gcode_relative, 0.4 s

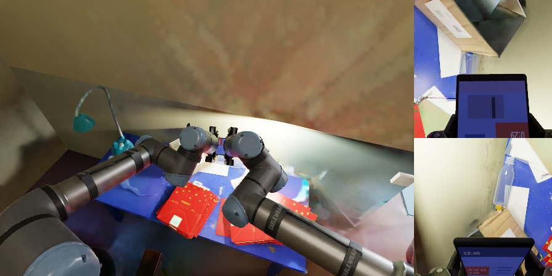R 574 22 350, 61 19 -77, -79 0 -62, 74. L 602 69 314, 60 -19 -78, 79 -1 61, 75. Camera -20 13 1039, 67 11 -73, 16 -99 0

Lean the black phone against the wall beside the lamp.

T1 G91 G1 X0.0 Y0.0 Z0.0 A0.0 B0.0 C0.0 S39.4
T2 G91 G1 X0.0 Y0.0 Z0.0 A0.0 B0.0 C0.0 S33.7
